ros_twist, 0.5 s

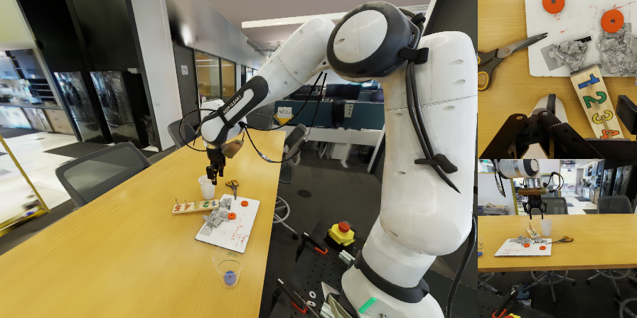R 605 24 155, -1 -3 -100, -38 92 -3, 63. Camera 106 448 565, 60 -68 -43, -75 -66 0

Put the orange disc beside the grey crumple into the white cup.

twist: {linear: {x: -0.104, y: 0.016, z: -0.051}, angular: {x: 0.00, y: 0.01, z: 0.28}}
gripper: {position: 0.063}
